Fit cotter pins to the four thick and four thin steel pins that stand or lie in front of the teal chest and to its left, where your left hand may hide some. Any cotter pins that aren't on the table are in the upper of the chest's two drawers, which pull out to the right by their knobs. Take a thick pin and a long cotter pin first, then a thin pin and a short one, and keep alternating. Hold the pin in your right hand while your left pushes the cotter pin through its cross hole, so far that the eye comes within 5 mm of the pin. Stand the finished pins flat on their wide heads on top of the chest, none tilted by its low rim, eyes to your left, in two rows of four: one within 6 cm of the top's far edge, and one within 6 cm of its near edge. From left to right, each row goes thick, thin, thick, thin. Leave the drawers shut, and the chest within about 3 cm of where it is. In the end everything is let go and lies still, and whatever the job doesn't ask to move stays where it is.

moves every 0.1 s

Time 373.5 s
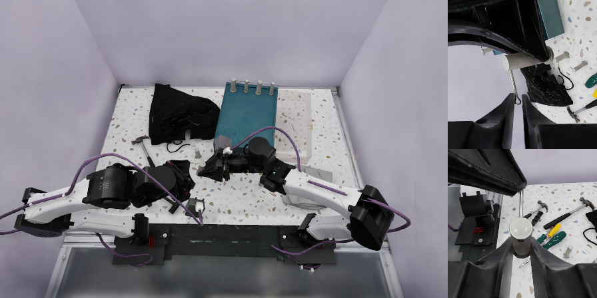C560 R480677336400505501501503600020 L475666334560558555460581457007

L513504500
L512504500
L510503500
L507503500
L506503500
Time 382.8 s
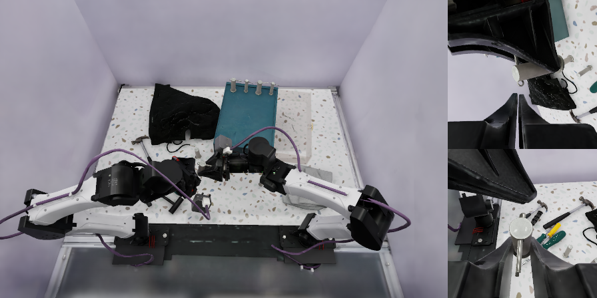C560 R480677336400505502502503600020 L479666336560558555461582457000

L499505500
L499505500
L499504500
L499502500
hold
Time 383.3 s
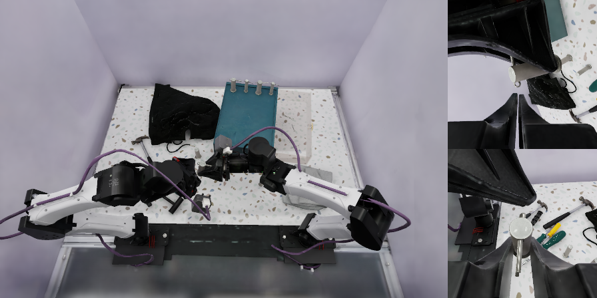C560 R480677336400505502502503600020 L478667336559559555460581457000

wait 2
R509502510501501499490 L499506503493498499500
R517504520501501498490 L499512507486496498500
R520508533501501497490 L500516508482495497514
R519512540501500495490 L503516505481496495513
R515515540501498494490 L507515500482497493512
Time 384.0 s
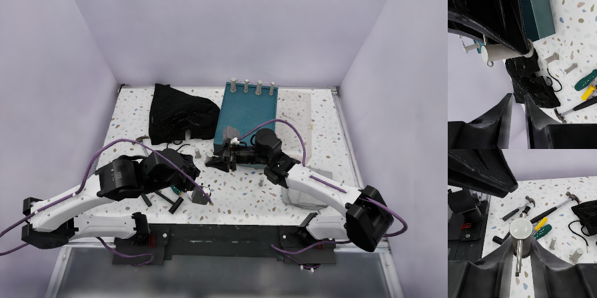C560 R486679347400507506506503600020 L476672341556566551464574443013

R507511526500497495490 L508508497487499493500
R507509526501497496490 L508508498487499492500
R508507527502496496490 L507510500486498492500
R510509538502497496490 L506512504484496492500
R509509532501498496490 L508510502487498493500
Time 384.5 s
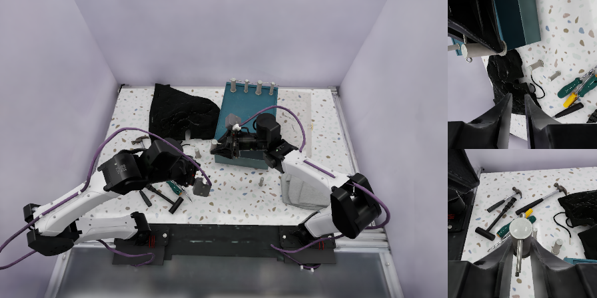C560 R490683361401511506506501600020 L475676342557570543471566431013

R510512529500498495490 L509511501487499493500
R510511528500497495490 L509512502486499492500
R511511536501497495490 L507514505485498492500
R510510530500498496490 L508509503488498493500
R510515528499498495490 L509510503487499492500
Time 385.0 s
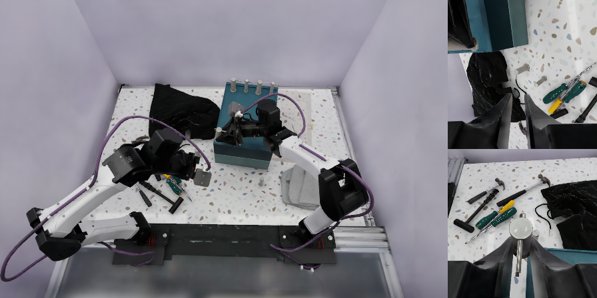C560 R493687374402516507507500600020 L475682345558574535477556420013

R511517527499497495490 L509512504485499492500
R510515529499497495490 L507513508484498492500
R510523526499498496490 L507516508481497491500
R509528516498498496490 L508516506480498491500
R505523505498497498490 L508511502483498491500
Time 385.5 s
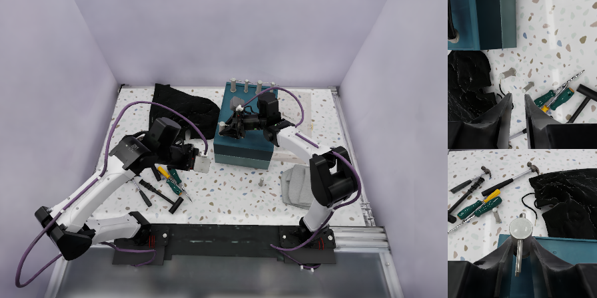C560 R496694384402520508508499600020 L474688350560576525486540410013

R504514500498496499490 L509512501482498491500
R503507498498497500490 L509511499481497490500
R503504497498497500490 L508509500483497491500
R503504498498497500490 L508509499483497492500
R503504498498498500490 L508507497484497492500
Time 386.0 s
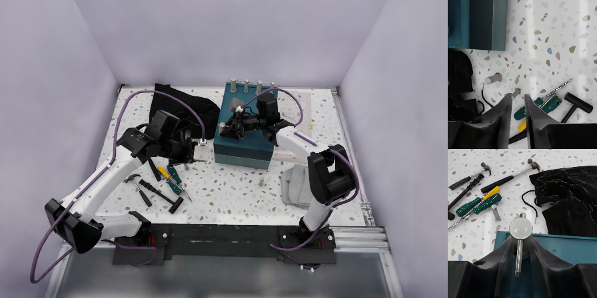C560 R496695385402521507507499600020 L474692352563576515494524403013

R503504498498498500490 L508507497484497492500
R503504498 L506505497486497493500
R502504498 L507505496486497492500
R501504498 L507505496485497491500
R501503498 L506507497483496491500
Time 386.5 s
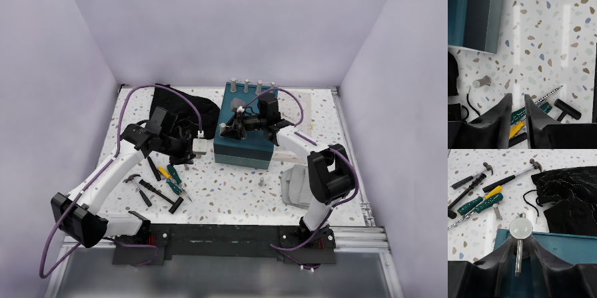C560 R497696384402520505505499600020 L474695353567573509501511401013

R501502499 L506506496486497492500
R501502499 L507503494489499494500
L508499493493500495500
L508498494495501496500
L507498495496501496500
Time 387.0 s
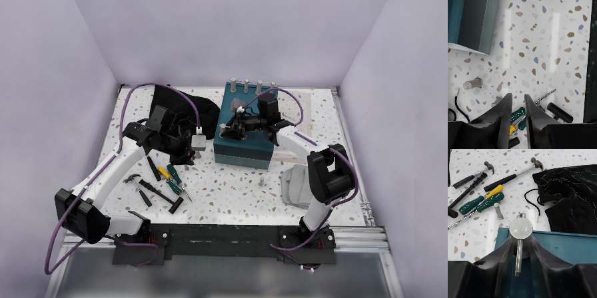C560 R497696384402520505505500600020 L474696353569572505504503400013

L506498496496501497500
L505499496497501497500
L504499498
L502499498
hold
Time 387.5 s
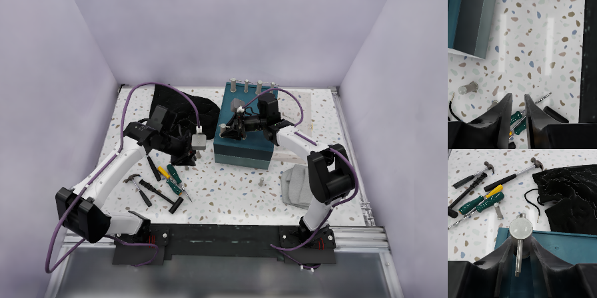C560 R497696384402520505505500600020 L476696352571570502503500400013

hold
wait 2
R499503500500500498490
R498506499
R498509500500500497490
R498510501500500496490
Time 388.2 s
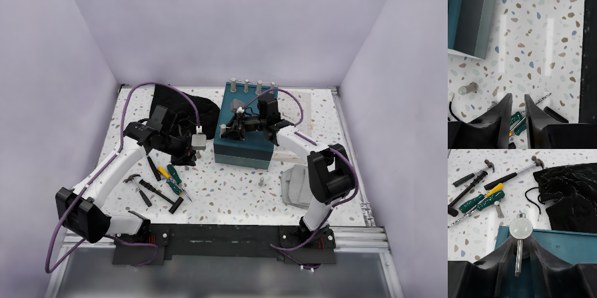C560 R497697384402522504504500600020 L476696352572570502503500400013

R498511501500500496490
R497511501
R496506502
R496504502
R496504502
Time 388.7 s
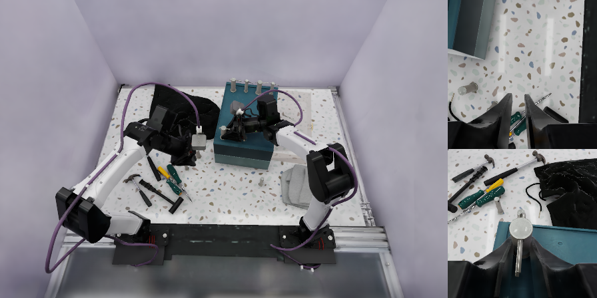C560 R497699384403523504504500600020 L476696352572570502503500400013

R496504502
R496504502500501499515
R496504502499501499515
R497504503499501499514
R498503503
R498499502
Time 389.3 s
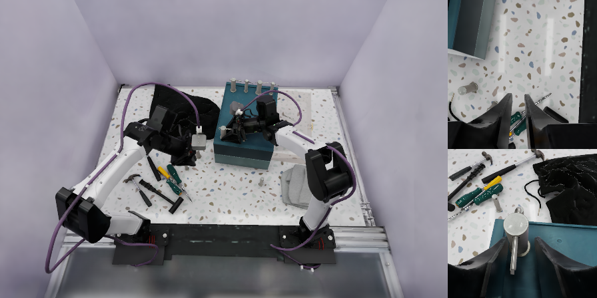C560 R497701385403524505505501600034 L476696352572570502503500400013

R499496500
R499496500
R499496500
R499497500
R503497500
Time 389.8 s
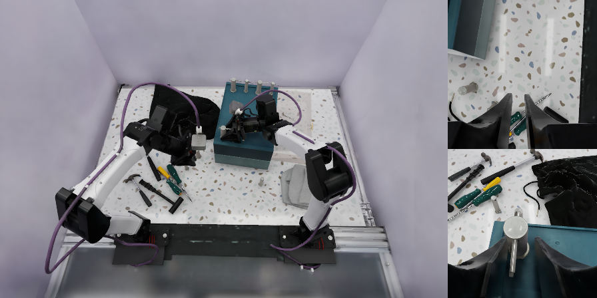C560 R497700385403524505505500600034 L476696352572570502503500400013

R507498500
R510498500
R510498498
R522494496499501500500
R533490494499503499500
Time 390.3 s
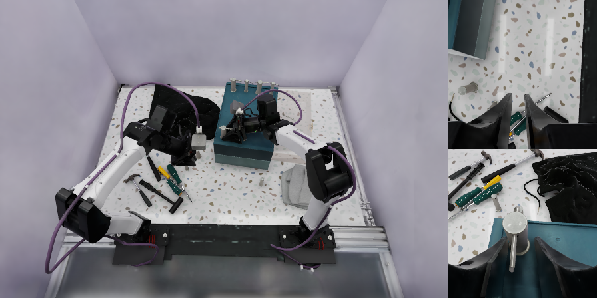C560 R499701385403525505506502600034 L476696352572570502503500400013

R545485495498506498500
R551482494498508496500
R542487490497507496500
R540493490494508495500
R541494493492509494500
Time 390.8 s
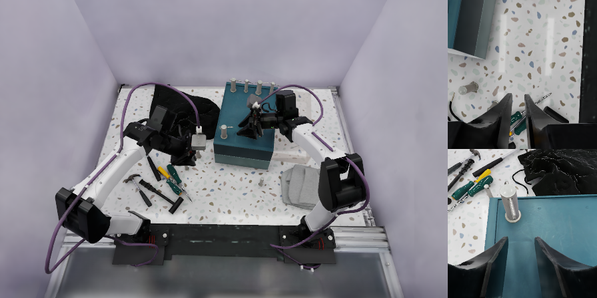C560 R514694386406529516517503598034 L476696352572570502503500400013

R545493497492512492500
R549489502493515491479
R549486502493515490479
R544487500494514491485
R545491501492515490500
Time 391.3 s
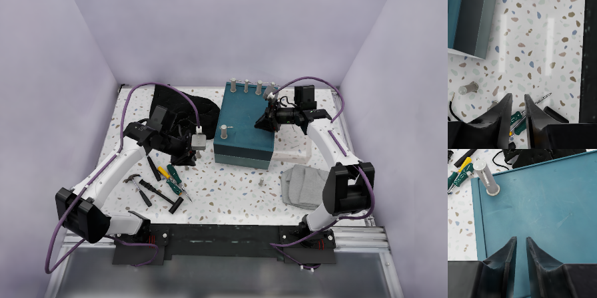C560 R530689390413540530535508593013 L476696352572570502503500400013

R547495501490516489500
R539497500491513490500
R541499502490514489500
R543505503487515488500
R534509501488512491500
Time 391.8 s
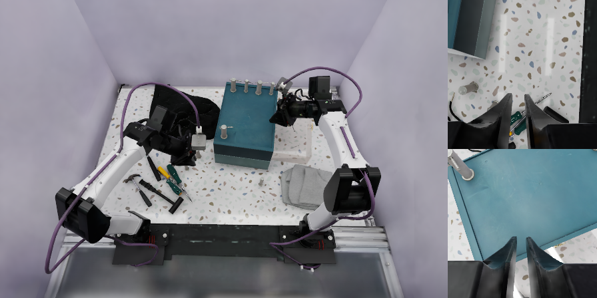C560 R545685393425552541553509584013 L476696352572570502503500400013

R537514504486513490500
R537518504483514489500
R540518509482516487500
R541520511482518486500
R537525508481520486500
